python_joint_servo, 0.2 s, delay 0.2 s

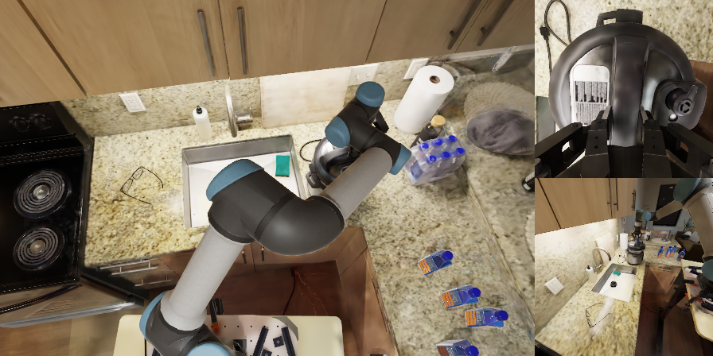R joints -222 -45 67 -112 -90 32, 658 -416 494, 0 -1 -100, -96 -28 0, 28. Camera 39 -131 1501, 45 0 -89, -1 -100 0
arm.servo_j([-3.878, -0.789, 1.161, -1.949, -1.572, 0.552])
arm.gripper.move(0.028)

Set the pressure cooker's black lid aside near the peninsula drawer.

arm.servo_j([-3.990, -0.646, 0.886, -1.810, -1.571, 0.744])
arm.gripper.move(0.000)
